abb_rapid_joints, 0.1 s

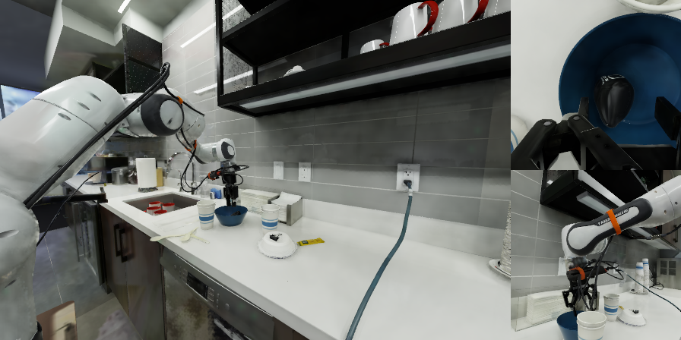R joints 18 37 6 -77 -13 105 44, 651 218 96, -9 -21 -97, 26 94 -22, 65. Camera 111 -438 359, 74 67 -9, 67 -74 0
MoveAbsJ [17.6,37.5,5.5,-77.3,-13.3,105.1,43.6], vmax, fine, tool0;
g_MoveTo 64.7;

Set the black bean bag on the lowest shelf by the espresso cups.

MoveAbsJ [18.9,40.7,4.1,-77.4,-15.1,107.9,45.5], vmax, fine, tool0;
g_MoveTo 64.5;
